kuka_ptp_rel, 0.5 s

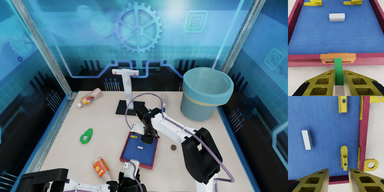R joints 36 114 89 -58 0 -39, 324 -70 79, 9 7 -99, 96 -26 7, 23. L joints -81 101 39 1 -49 -55, 178 3 38, 80 -18 -57, -22 -97 -1, 10. Camera -42 -63 807, 69 3 -72, 2 -100 -1

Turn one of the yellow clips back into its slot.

R: PTP_REL {A1 -1.17, A2 4.56, A3 3.94, A4 -2.13, A5 1.22, A6 -1.66}
L: GRIP(0.0)
